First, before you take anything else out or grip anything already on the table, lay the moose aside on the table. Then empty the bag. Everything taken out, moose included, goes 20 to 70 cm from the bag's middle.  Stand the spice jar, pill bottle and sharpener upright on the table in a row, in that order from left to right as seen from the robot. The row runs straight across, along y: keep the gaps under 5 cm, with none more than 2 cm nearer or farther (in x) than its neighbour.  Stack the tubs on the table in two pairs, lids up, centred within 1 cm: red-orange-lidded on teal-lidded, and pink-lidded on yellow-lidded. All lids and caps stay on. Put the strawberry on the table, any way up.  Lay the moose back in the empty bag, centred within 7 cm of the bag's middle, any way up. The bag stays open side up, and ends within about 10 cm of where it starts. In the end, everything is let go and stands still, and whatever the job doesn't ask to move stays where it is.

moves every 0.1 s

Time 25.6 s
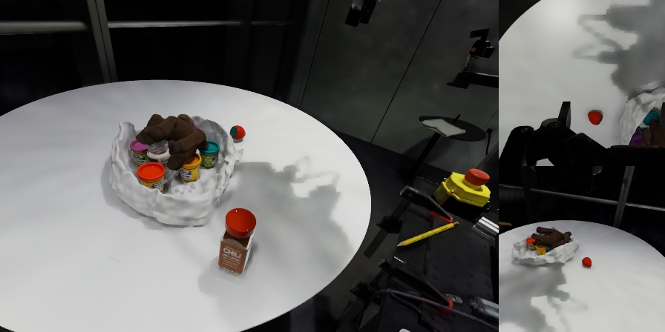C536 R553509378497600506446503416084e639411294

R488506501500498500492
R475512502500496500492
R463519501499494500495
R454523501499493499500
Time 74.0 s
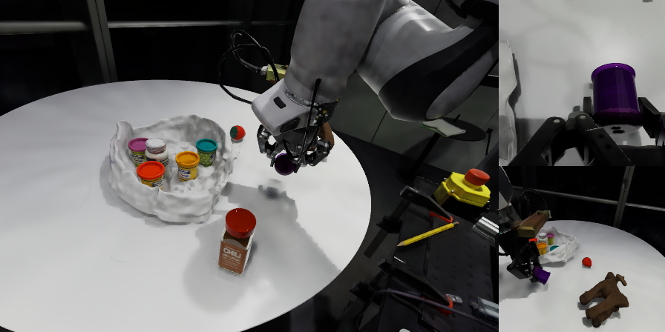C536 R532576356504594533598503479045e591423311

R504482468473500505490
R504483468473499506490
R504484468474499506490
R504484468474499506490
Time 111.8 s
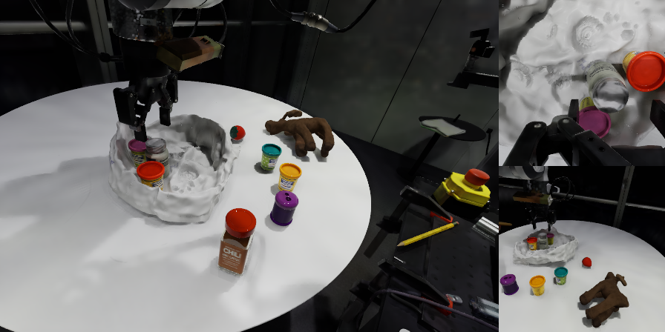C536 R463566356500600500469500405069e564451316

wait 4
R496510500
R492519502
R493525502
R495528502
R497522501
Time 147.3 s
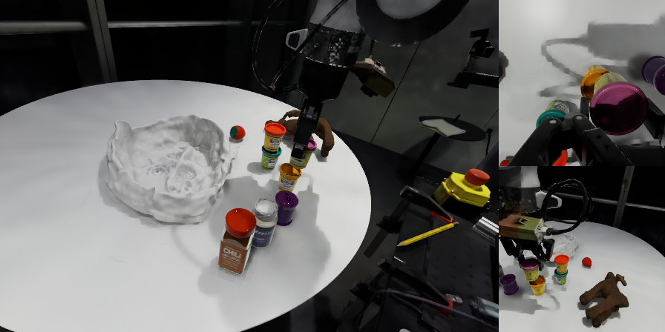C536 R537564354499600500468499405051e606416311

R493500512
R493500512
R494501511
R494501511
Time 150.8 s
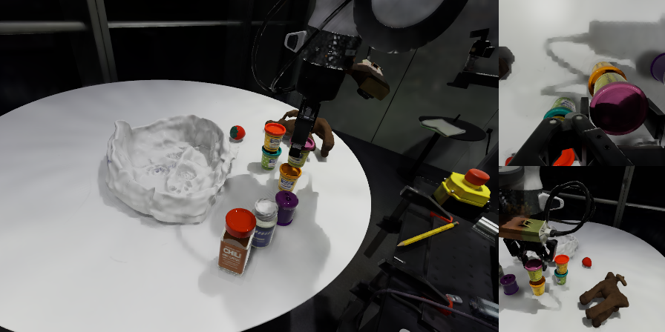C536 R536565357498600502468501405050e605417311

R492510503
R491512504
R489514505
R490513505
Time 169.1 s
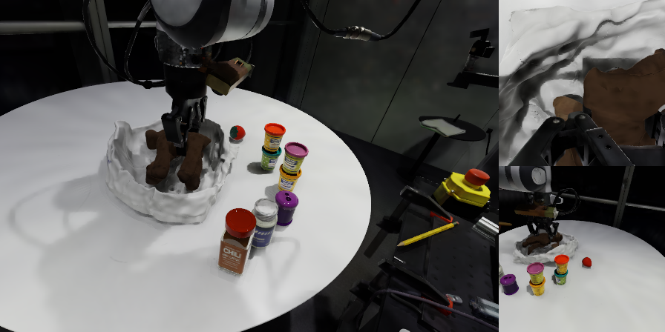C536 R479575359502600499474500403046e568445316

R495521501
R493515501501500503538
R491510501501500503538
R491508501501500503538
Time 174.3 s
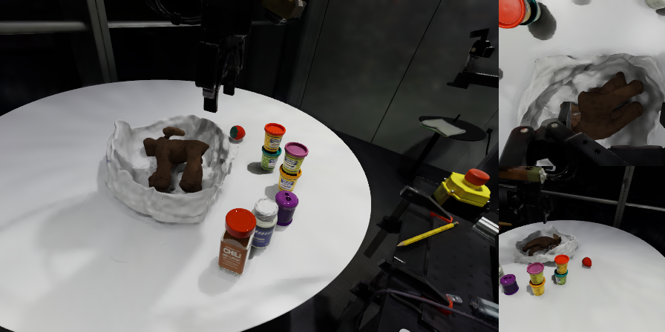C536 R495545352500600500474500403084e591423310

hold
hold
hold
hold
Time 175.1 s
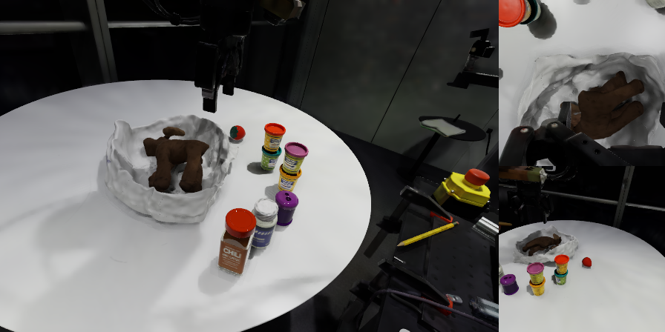C536 R494545352500600500474500403084e591423310

hold
hold
hold
hold
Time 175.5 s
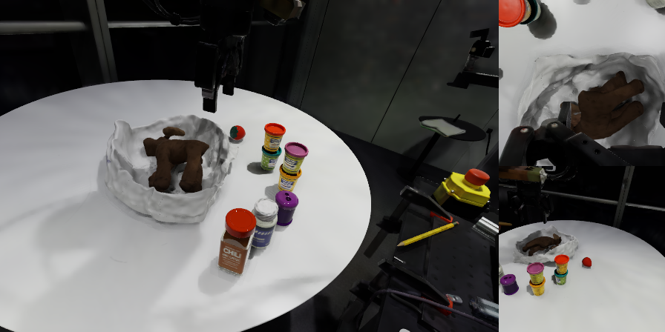C536 R494545352500600500474500403084e591423310

done
